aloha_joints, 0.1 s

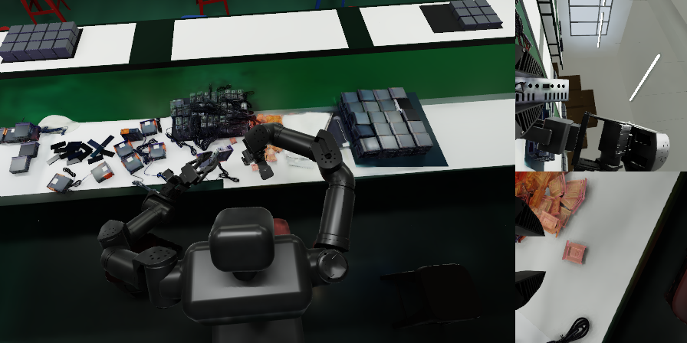R joints 77 -161 -71 -74 38 -48 49, 542 -42 87, 33 4 -94, -39 91 -10, 37. L joints -44 54 -78 -84 65 -48 -27, 509 118 187, 46 -84 29, -86 -50 -9, 28. Camera -140 -38 1232, 48 -2 -88, -8 -100 -2
[-0.774, 0.941, -1.353, -1.470, 1.135, -0.838, -0.478, 0.29, 1.343, -2.816, -1.248, -1.299, 0.657, -0.834, 0.857, 0.40]

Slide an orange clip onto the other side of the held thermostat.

[-0.814, 0.975, -1.350, -1.468, 1.130, -0.811, -0.547, 0.00, 1.360, -2.815, -1.247, -1.277, 0.613, -0.816, 0.878, 0.40]
